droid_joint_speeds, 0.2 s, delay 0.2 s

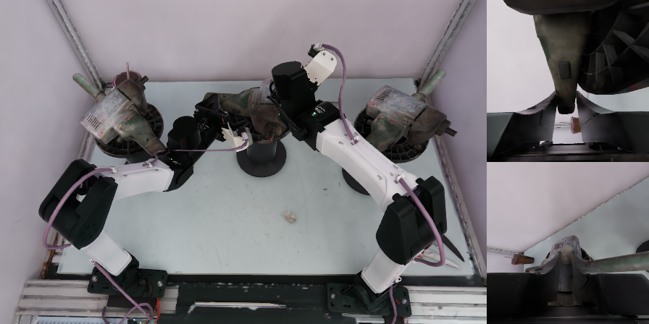R joints 35 95 87 -17 38 44, 436 -85 309, 94 -6 -34, -22 -86 -46, 24. L joints -32 92 44 43 -2 81, 431 99 238, 88 -46 -6, -13 -12 -98, 39. Camera -192 -49 967, 52 8 -85, 8 -100 -4

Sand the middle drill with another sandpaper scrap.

[-0.07, 0.13, 0.13, -0.01, -0.03, -0.01, 1.00, 0.00, 0.00, 0.00, 0.00, 0.00, 0.00, 1.00]
